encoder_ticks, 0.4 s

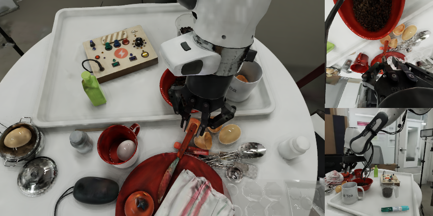R joints 3 66 -1 -67 -17 152 43, 824 30 111, 33 -12 -94, 45 89 4, 28. Camera 994 -33 546, -45 0 -89, 1 100 0
2086,2801,2040,1282,1853,3772,2540,28

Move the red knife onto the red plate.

2079,2802,2048,1292,1874,3749,2517,28
